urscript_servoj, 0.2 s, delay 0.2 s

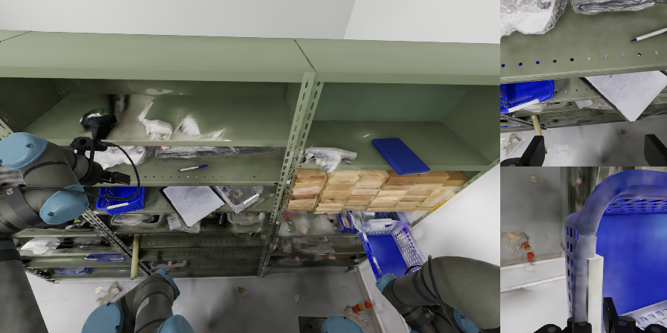R joints -148 -110 -144 9 108 -147, 199 -761 394, 49 -16 -86, 87 10 48, 13. L joints -46 -53 -110 -86 71 41, 373 406 811, 49 -1 -87, -1 -100 0, 88. Camera -61 -56 1361, 70 0 -72, 4 -100 3
servoj([-2.5841, -1.9157, -2.5047, 0.1498, 1.8854, -2.5690]) # right
rq_move(218) # right
servoj([-0.7957, -0.9324, -1.9195, -1.4966, 1.2439, 0.7150]) # left
rq_move(0) # left

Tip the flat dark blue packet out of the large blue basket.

servoj([-2.4498, -2.1662, -2.6978, 0.4636, 1.9430, -2.5483]) # right
rq_move(255) # right
